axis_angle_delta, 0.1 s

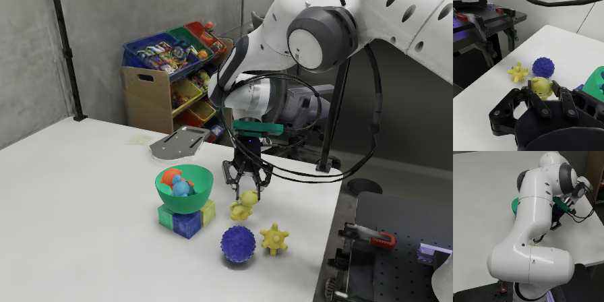R 465 -191 99, -30 79 -53, 90 42 13, 51. Camera 242 506 644, 33 -81 -49, -93 -38 0

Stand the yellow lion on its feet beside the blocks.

position: 0.7 0.0 -1.8; rotation: 0.52 -0.31 0.80 2.5; gripper: 1.2
